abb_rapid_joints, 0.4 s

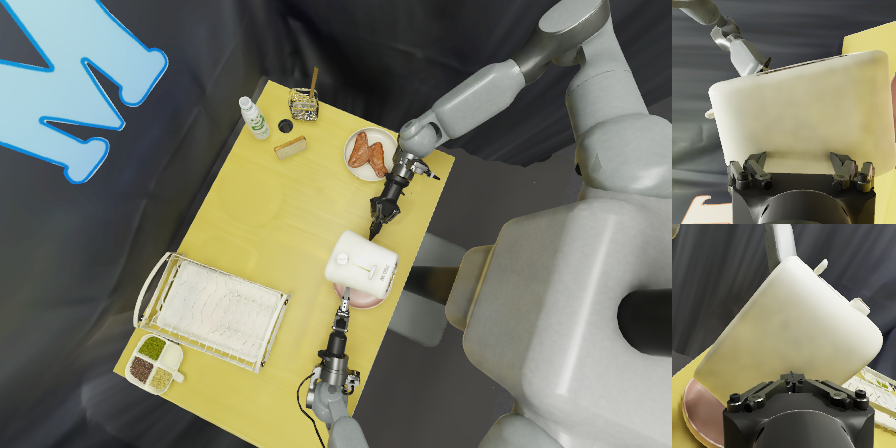R joints -8 19 -68 108 22 35 -22, 302 -17 203, -1 96 -28, 87 14 46, 0. L joints 41 -14 41 -98 64 -30 -52, 305 137 201, 21 -98 -4, -7 3 -100, 80. Camera 364 87 953, 6 -14 -99, -91 -41 0
T_ROB_R: MoveAbsJ [-7.7,19.4,-67.7,108.0,21.7,35.2,-22.5], vmax, fine, tool0;
T_ROB_R: g_MoveTo 0.0;
T_ROB_L: MoveAbsJ [41.5,-14.1,40.5,-98.5,63.7,-30.1,-51.9], vmax, fine, tool0;
T_ROB_L: g_MoveTo 79.9;

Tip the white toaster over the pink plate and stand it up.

T_ROB_R: MoveAbsJ [-11.3,23.6,-64.3,106.3,7.5,38.2,-12.6], vmax, fine, tool0;
T_ROB_L: MoveAbsJ [41.2,-19.9,39.9,-90.5,77.6,-20.3,-64.9], vmax, fine, tool0;
T_ROB_L: g_MoveTo 79.8;
